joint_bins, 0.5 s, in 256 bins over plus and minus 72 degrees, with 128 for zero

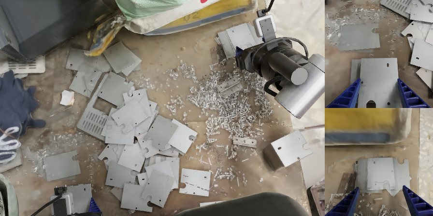R joints -29 -50 33 -92 -29 44 -55, 522 -282 64, 71 8 -70, 12 -99 0, 70. L joints 41 8 -10 -136 11 46 97, 238 215 39, 67 -9 -74, -10 -99 4, 59. Camera 144 36 1097, 25 -6 -97, -23 -97 0

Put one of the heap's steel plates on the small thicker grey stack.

128 128 128 128 128 128 128 171 138 128 131 125 131 122 132 117
